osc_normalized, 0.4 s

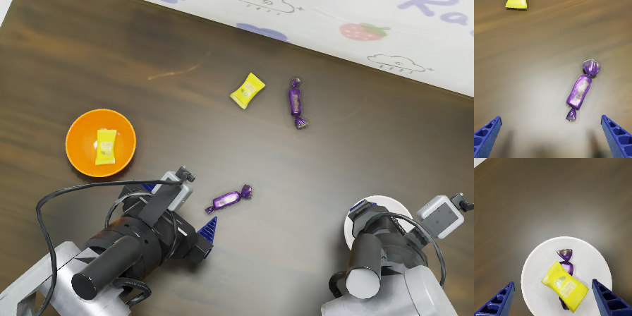R 343 -185 126, 54 -14 -83, -51 -84 -19, 72. L 294 120 67, 65 -26 -72, -37 -93 0, 95. Camera 174 3 1009, 22 7 -97, 30 -95 0

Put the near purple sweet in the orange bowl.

[0.000, 0.000, 0.000, 0.000, 0.000, 0.000, -0.42, 0.082, -0.230, -0.063, 0.144, 0.252, -0.343, 0.11]
